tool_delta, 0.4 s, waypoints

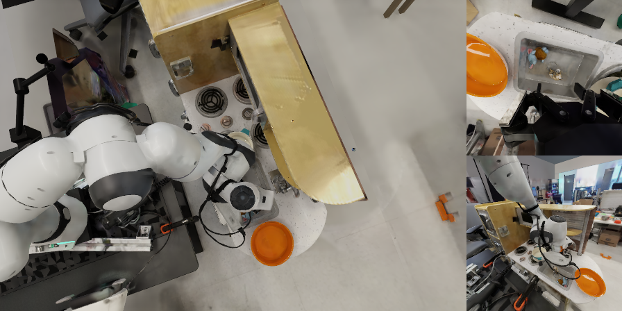R 55 1229 68, 9 99 9, -56 -2 83, 76. Camera 1370, 0 99 17, 100 0 0

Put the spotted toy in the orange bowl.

R490502526505499558499
